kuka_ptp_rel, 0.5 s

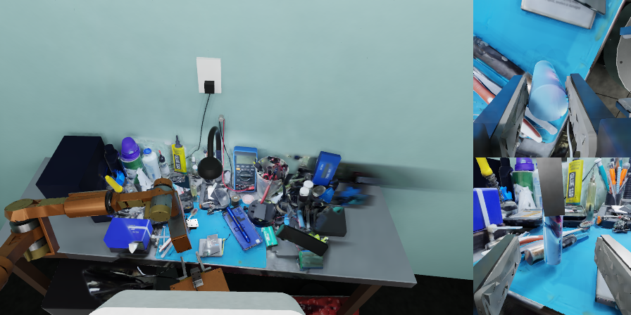R joints 129 -108 -149 -67 -77 54 97, 391 108 55, 93 37 2, 37 -93 -3, 40. L joints 15 75 -21 -93 -64 89 -13, 447 132 79, 3 -7 -100, -95 -31 0, 19. Camera -15 -23 960, 68 -1 -73, 1 -100 2

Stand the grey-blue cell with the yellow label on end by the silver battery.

R: PTP_REL {A1 -2.81, A2 1.63, A3 0.00, A4 -4.61, A5 -0.29, A6 0.14, A7 -2.28}
L: PTP_REL {A1 0.49, A2 0.08, A3 0.34, A4 0.42, A5 0.48, A6 -0.62, A7 0.27}
L: GRIP(11.5)
